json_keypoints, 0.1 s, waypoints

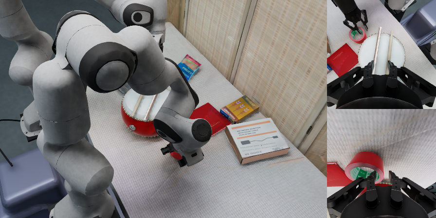R 357 -180 45, 0 49 -87, -100 -1 0, 37. L 393 60 211, -23 -27 -93, -80 60 2, 40. Camera -10 -750 1006, 34 59 -73, 87 -49 1
{"right": {"points": [357.5, -238.1, 149.6, 385.9, -179.5, 44.8, 328.7, -180.2, 44.5]}, "left": {"points": [420.9, 92.5, 323.5, 369.0, 78.1, 212.1, 417.3, 41.9, 210.6]}}

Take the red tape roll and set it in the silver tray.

{"right": {"points": [360.2, -239.7, 149.9, 369.7, -182.9, 44.1, 349.7, -183.1, 44.1]}, "left": {"points": [470.6, 84.1, 338.1, 418.8, 57.2, 229.0, 472.3, 29.4, 227.2]}}
